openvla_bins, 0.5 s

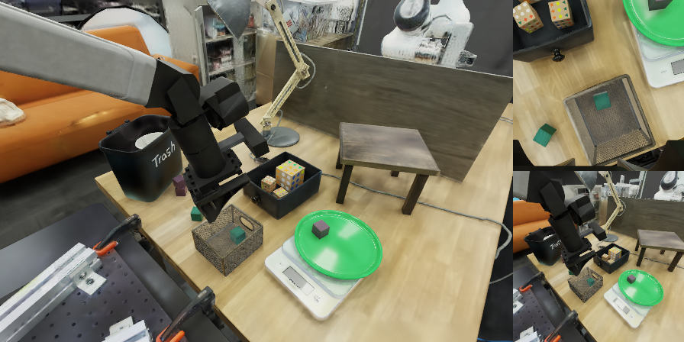R -97 75 509, 25 70 67, 41 56 -72, 47. Camera 473, 0 -81 -59

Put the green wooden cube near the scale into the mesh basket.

107 114 161 126 156 166 196
